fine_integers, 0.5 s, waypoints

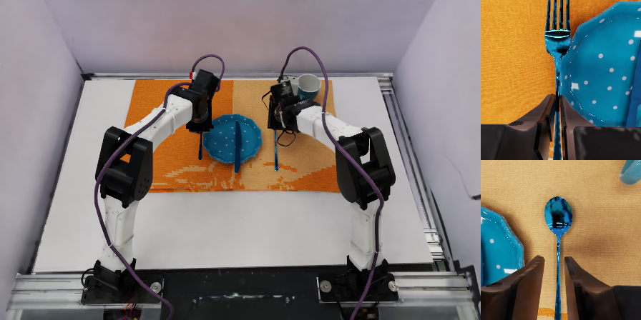R 494 -123 76, 66 4 -75, -3 -100 -8, 22. L 465 119 84, 50 4 -87, 2 -100 -3, 5. Camera -168 11 964, 51 -1 -86, -1 -100 1
49367,-12272,7579,-28826,874,-10755,2168,46466,11876,8432,-30022,-191,-7977,462

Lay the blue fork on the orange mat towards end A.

47872,-9552,8129,-29176,957,-10456,3424,47828,17884,6728,-29895,-68,-9338,0
